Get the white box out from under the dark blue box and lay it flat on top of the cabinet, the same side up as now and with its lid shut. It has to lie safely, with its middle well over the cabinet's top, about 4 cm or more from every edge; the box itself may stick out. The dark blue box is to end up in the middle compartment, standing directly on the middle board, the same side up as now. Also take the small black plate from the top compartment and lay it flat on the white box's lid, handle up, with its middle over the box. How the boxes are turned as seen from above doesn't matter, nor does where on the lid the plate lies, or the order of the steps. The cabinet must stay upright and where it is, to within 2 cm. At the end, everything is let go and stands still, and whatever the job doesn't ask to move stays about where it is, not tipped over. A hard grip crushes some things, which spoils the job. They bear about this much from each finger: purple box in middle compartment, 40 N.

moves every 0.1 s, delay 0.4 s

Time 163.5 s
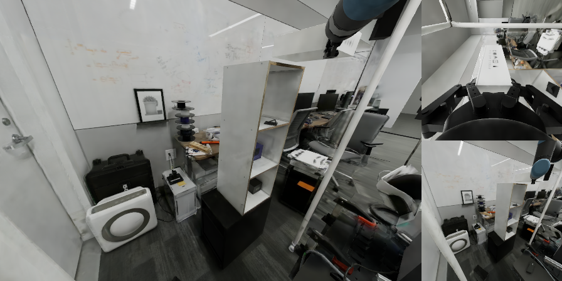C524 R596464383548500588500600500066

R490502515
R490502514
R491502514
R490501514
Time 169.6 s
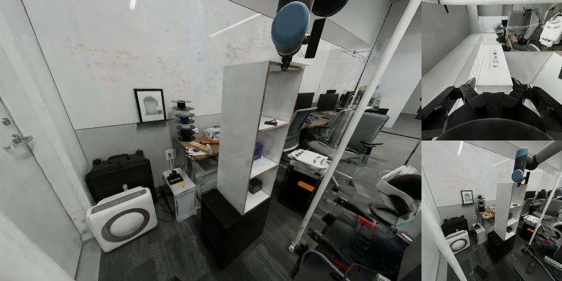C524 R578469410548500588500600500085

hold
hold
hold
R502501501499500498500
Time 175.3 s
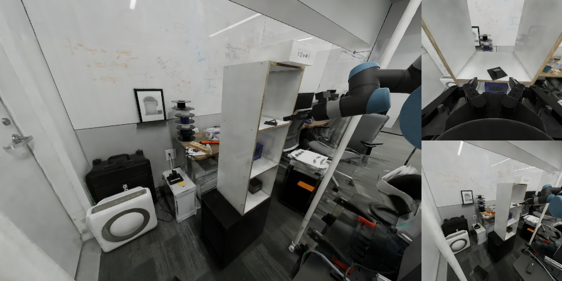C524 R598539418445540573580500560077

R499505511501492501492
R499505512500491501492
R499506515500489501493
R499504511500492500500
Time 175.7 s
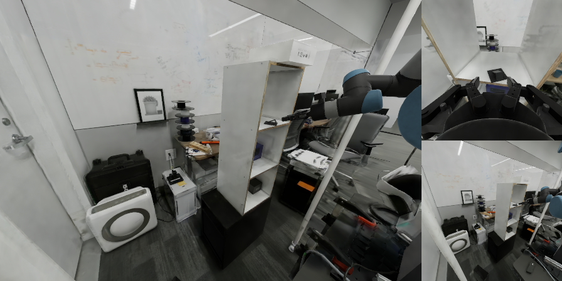C524 R597541423436540566572500569068

R498504510501493500492
R498504510501492500492
R497505511501491501493
R496505510500492501500
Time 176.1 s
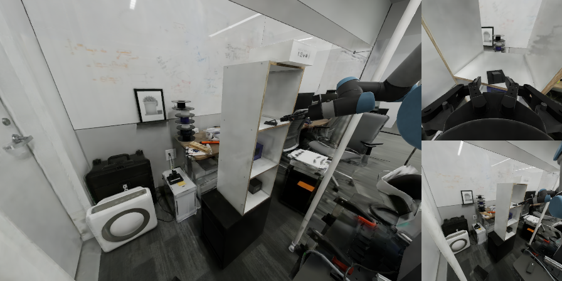C524 R597542427429539558564501577060

R496504507500495500500
R494504506500497500500
R493503504
R491504504500498500500
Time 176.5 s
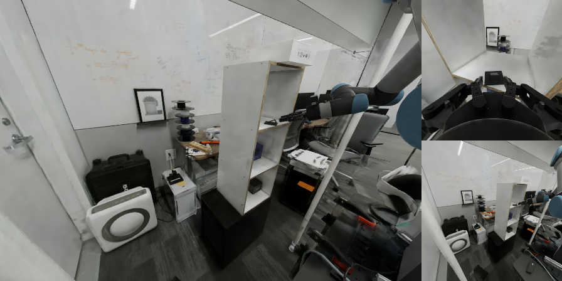C524 R597544431423538552556500583052

R492503503
R492503503
R493503503
R494503503
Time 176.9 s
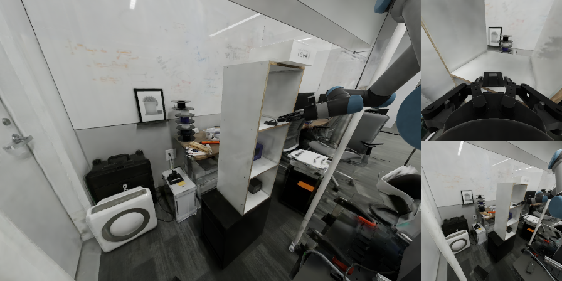C524 R595545433421537549553500585052

R495503502
R495503502
R495503502
R495503502
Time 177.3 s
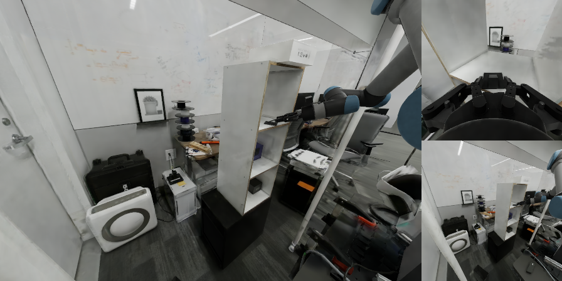C524 R593546435421538548552500585052

R495502501500499500500
R495502501
R495502501
R496502501
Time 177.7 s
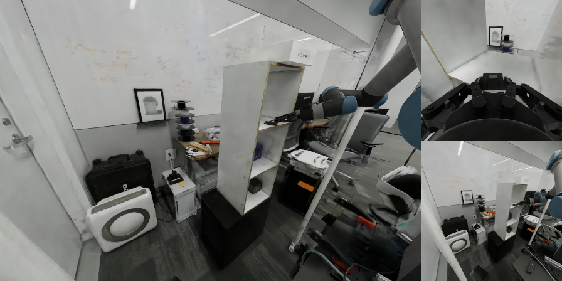C524 R592546435421538548552500585052

R496502501
R496502502
R495502502
R496502501
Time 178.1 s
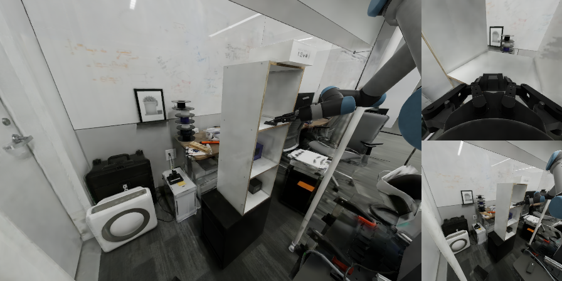C524 R591547436421537548552500586052

R496502501499499500500
R496502501
R496502501
R496502500
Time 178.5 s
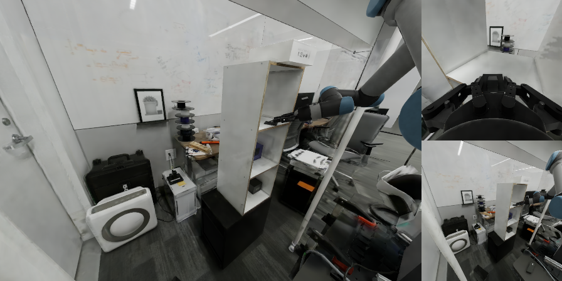C524 R591547437421537548552500586052

R497502500
R498501500
R498501500
R498501499
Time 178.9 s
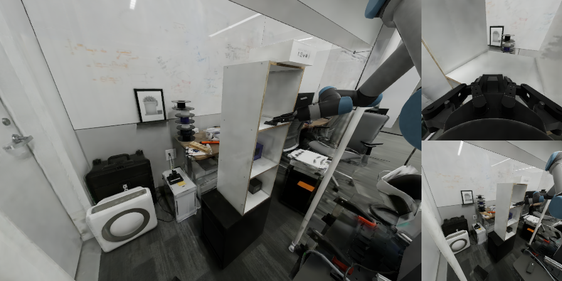C524 R590547437420538547551500586052

hold
hold
hold
hold
R500500500500500500460
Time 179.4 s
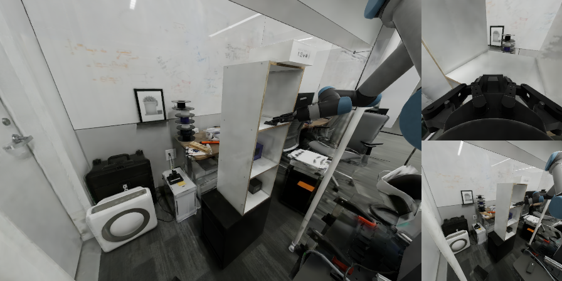C524 R589548437420538547551500586052

R500500500500500500460
R500500500500500500460
R500500500500500500464
R500500500500500500476
R500500500500500500476
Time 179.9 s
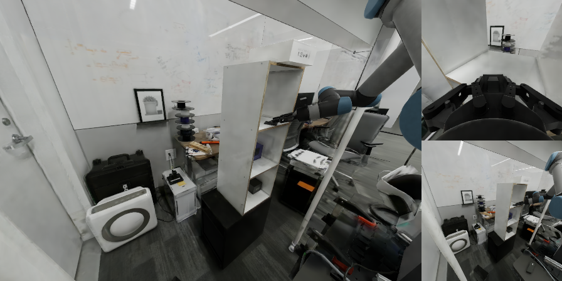C524 R589548437420538547551500586043

R500500500500500500476
hold
hold
hold
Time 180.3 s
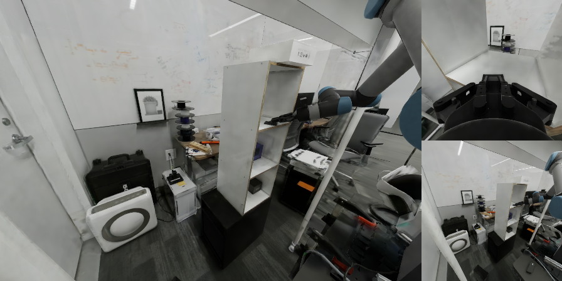C524 R589548437420538547551500586024

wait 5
R507480492501501501490
R515461483501502501490
R520447473501505501490
R519448468501508501490
R518448465502509502490
R518447464502509502490
R518447465502509502490
R518448465502510502490
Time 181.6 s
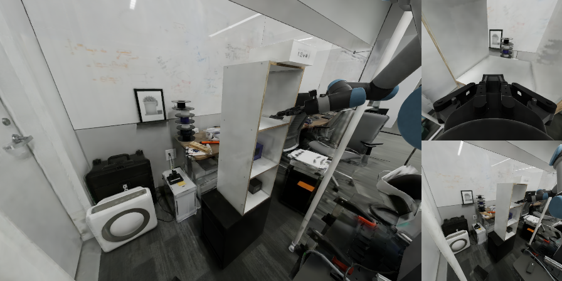C524 R594535430422537550554500584024

R516447469502510502490
R514445472502509502490
R510441479502509502490
R508440483502509502490
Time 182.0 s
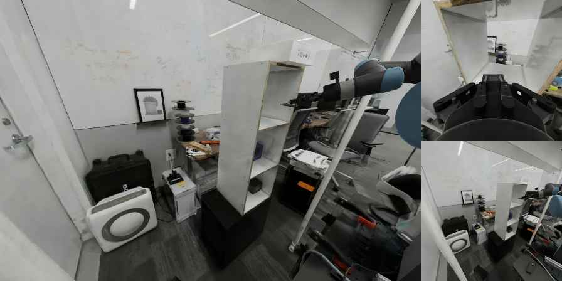C524 R600517417427534559563500577024

R504437488502509502490
R503437491502509501490
R502435493502509501490
R502435494502509501490
